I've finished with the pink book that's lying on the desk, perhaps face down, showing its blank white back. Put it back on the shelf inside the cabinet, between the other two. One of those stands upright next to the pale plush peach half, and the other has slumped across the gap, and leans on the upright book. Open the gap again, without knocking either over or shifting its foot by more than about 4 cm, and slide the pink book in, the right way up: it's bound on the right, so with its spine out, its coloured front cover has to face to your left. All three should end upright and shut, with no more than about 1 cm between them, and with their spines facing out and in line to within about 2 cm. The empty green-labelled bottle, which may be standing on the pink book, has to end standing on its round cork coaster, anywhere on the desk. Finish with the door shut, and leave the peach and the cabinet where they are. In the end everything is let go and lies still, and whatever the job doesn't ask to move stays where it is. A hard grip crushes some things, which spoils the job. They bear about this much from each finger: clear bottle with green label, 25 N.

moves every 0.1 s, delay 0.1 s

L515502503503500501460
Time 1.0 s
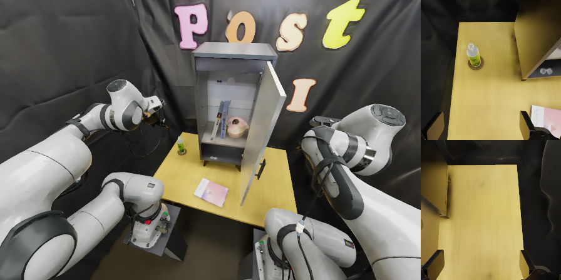C543 R613621360512588546596502473090e555578221 L425623410511588546597501474090e402577261

L529505505505500502460
L531505505505500502461
L539507505507500502478
L543508506508500502494
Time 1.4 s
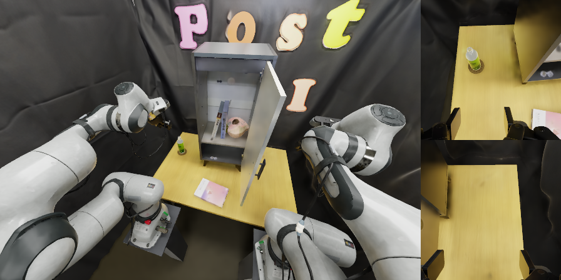C543 R613621360512588546596502473090e555578221 L430624411509587549596505474052e403577261

L549509507510500502500
L542509505508500501500
L542510505508499501500
L543510506508499501500
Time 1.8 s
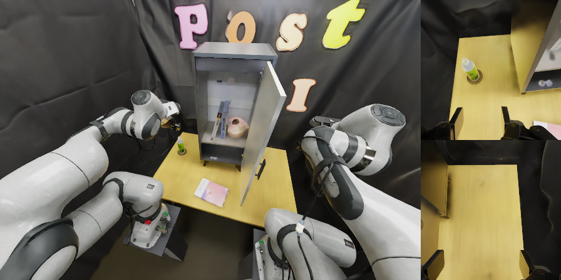C543 R613621360512588546596501473090e555578221 L441626413506583556596511474049e404577261

L548511507509499501500
L541510505507499501500
L542511506506500501500
L543511507507499501500
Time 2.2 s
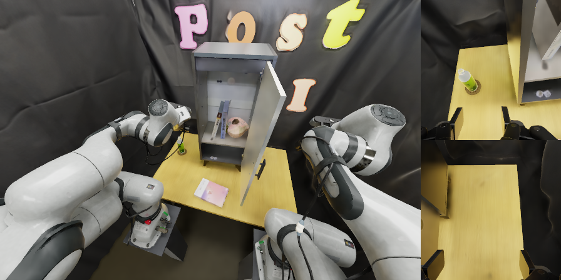C543 R613621360512588546596501473090e555578221 L454629414503577564596517476049e408575263

L546512510508499501500
L536510509506499501500
L535511512506498502500
L537509515506498502500
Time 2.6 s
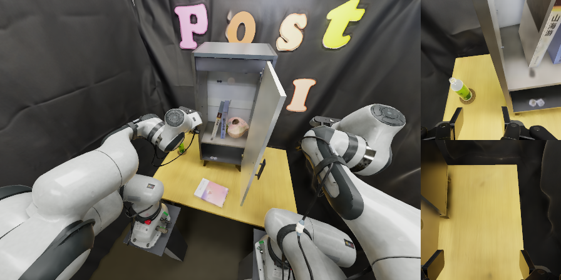C543 R613621360512588546596501473090e555578221 L467633415502572569595520476049e414571265

L543508518506498502500
L537505516505498502500
L538506519503498501500
L540506521503498501500
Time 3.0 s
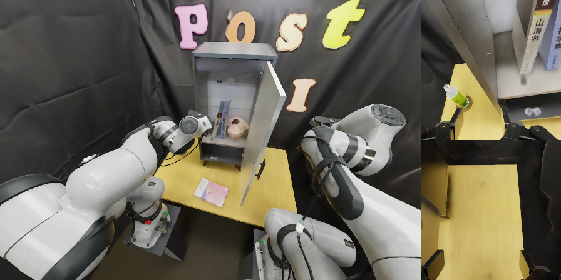C543 R613621360512588546596501473090e555578221 L477637418499569573595524479049e424569269

L545507524503499500500
L539506521
L539507524500499499500
L537506525498499498500
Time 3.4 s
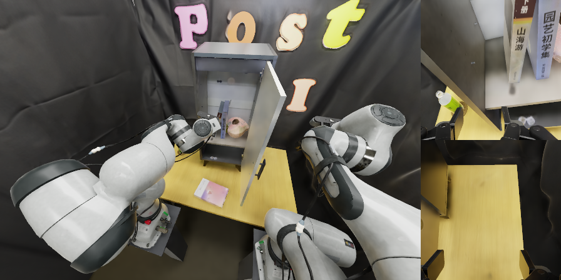C543 R613621360512588546596501473090e555578221 L487639421498567575595525480049e434567274

L538506526497499498500
L536505525497499497500
L528503520498499498500
L523502518497499497500
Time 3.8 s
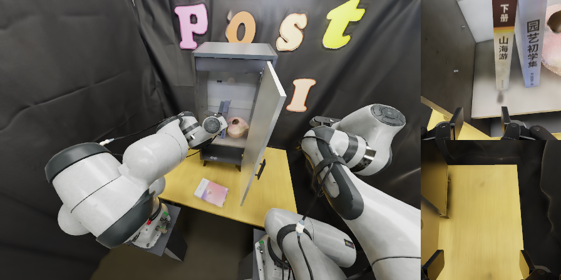C543 R613621360512588546596501473090e555578221 L497643427498568573595524480049e442564283

L519501516497499498500
L516500514497499498500
L514500513497499498500
L513500512497499498500
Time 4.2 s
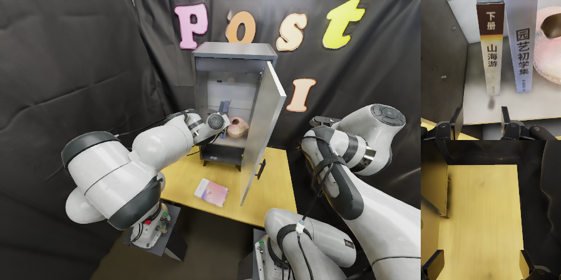C543 R613621360512588546596501473090e555578221 L501644431499570571595522480049e445562289

L512500511498499499500
L511500511498498499500
L511500510
L509499509498498500500
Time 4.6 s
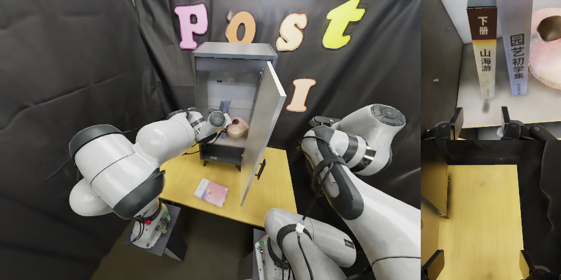C543 R613621360512588546596501473090e555578221 L504645433500572570596520479049e446561294

L506498507
L504497506
L503497505
L502497504
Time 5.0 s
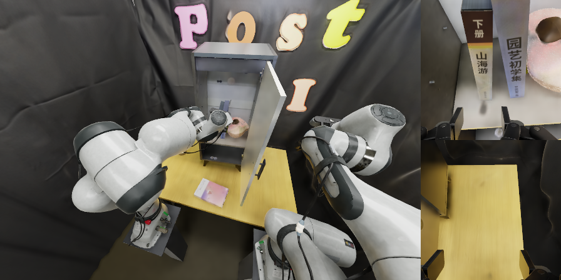C543 R613621360512588546596501473090e555578221 L505645434500573569596519480049e447560296

L502497504
L502497503
L502498502
hold
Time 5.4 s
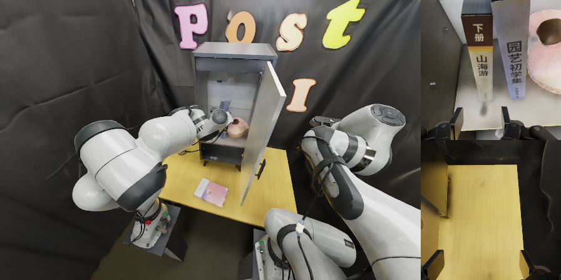C543 R613621360512588546596501473090e555578221 L506644435499573569596520480049e447560297

hold
hold
hold
hold
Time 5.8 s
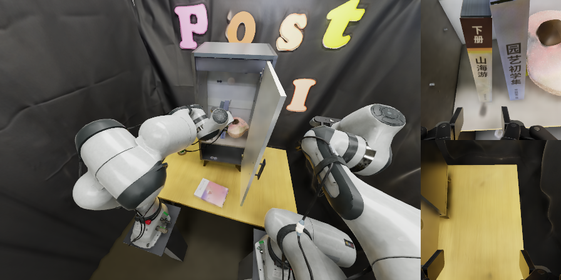C543 R613621360512588546596501473090e555578221 L506644435499573568596519480049e447560298

L499506509
L499512518
L500518526
L502520530500500498500
L504521530
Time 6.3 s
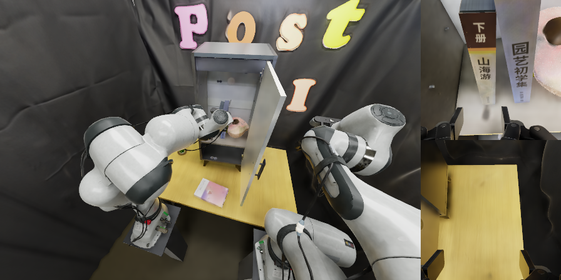C543 R613621360512588546596501473090e555578221 L505648439497573568596521482049e450560302

L505519528
L505513520
L505510516
L505508513
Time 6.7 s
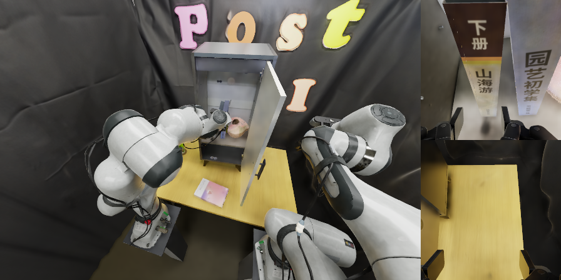C543 R613621360512588546596501473090e555578221 L505654447497574568596520482049e454560311

L505506508
L504506508
L503506508
L503506509
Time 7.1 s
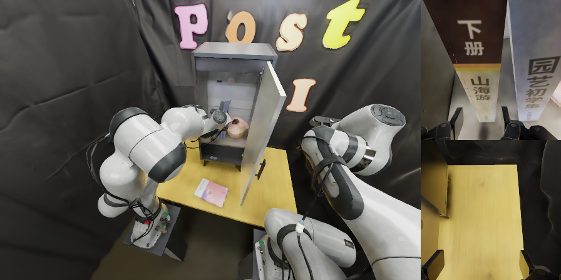C543 R613621360512588546596501473090e555578221 L505656450498574568596520482049e456561314

L502506509
L502506509
L502506509
L502505508
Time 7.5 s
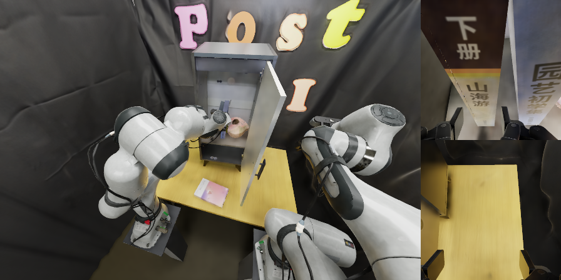C543 R613621360512588546596501473090e555578221 L506658452498574567596519482049e457562316

L501503506
L501501504
L501500502
L501499502
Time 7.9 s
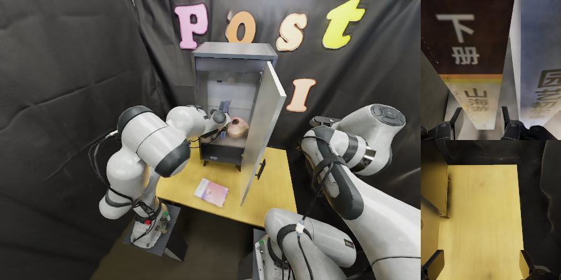C543 R613621360512588546596501473090e555578221 L506659453498574567597519482049e458562318

hold
hold
hold
L498502500
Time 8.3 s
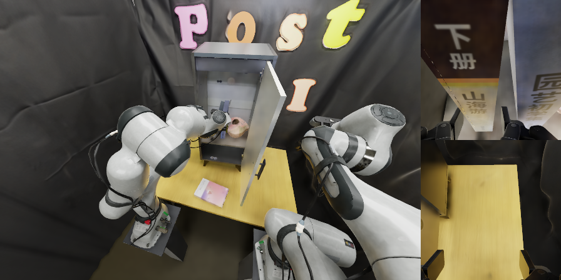C543 R613621360512588546596501473090e555578221 L507659454499573568597518481049e458562318

L498502500
L497502500
L497502500
L498501500
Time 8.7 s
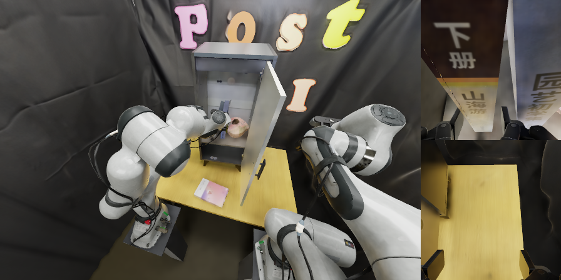C543 R613621360512588546596501473090e555578221 L507659454500573568597518481049e458562318

hold
hold
hold
hold
L499499501501500501460
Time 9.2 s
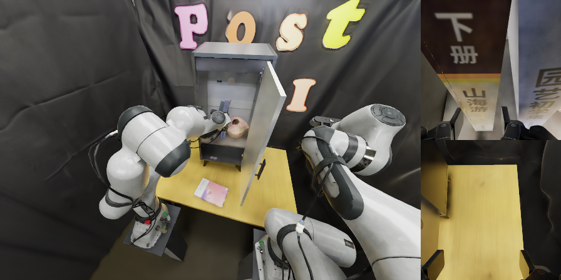C543 R613621360512588546596501473090e555578221 L506659454500573568597518481049e458562318

L499499501501500501460
L499499501501500501460
L500499500500500500469
L500499500500500500469
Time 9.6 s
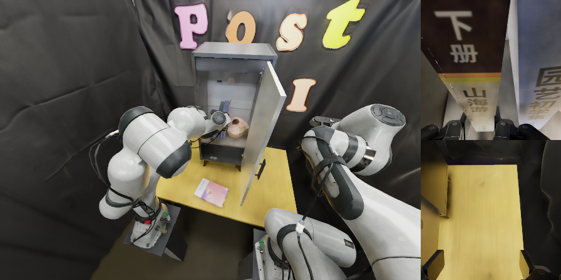C543 R613621360512588546596501473090e555578221 L506659454499573568596519481031e459563318

L500499500500500500469
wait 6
L499499500500500498490
L498499501499500496490
L497500501499500494490
L496500500498500493490
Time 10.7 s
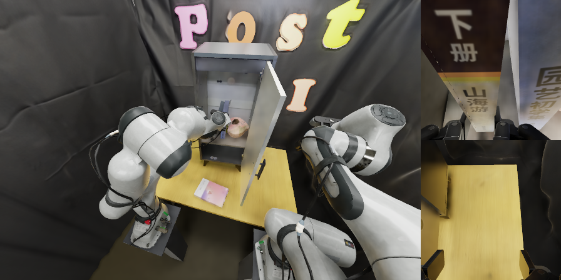C543 R613621360512588546596501473090e555578221 L506659454500573569596519481031e459563318

L496500500497499491490
L496500499497499490490
L497501499496499489490
L498501498495500488490
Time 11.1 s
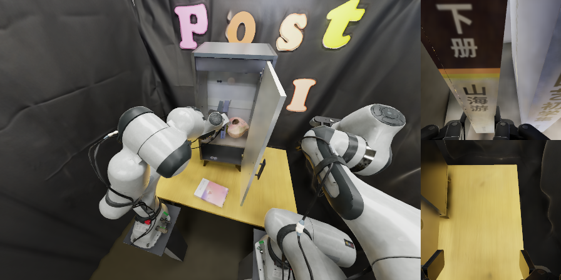C543 R613621360512588546596501473090e555578221 L504659455502572570597516481031e459562318

L500501498494500488490
L500501498494500487490
L501501497494500489490
L502501497494500491490
